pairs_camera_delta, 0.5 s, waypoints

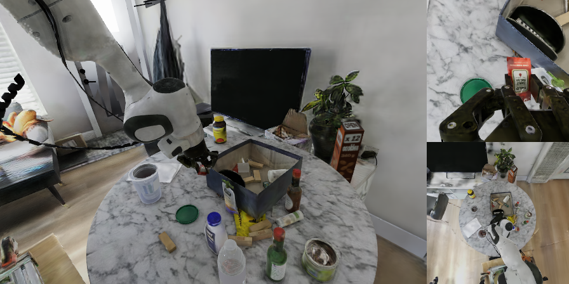R -36 97 692, 18 66 73, 98 -4 -21, 30. Camera 587, -8 -88 -47

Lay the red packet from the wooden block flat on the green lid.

position x=-40 y=+63 z=+13 rotation rx=+0.1 ry=-7.4 rz=-8.2 grip=-30
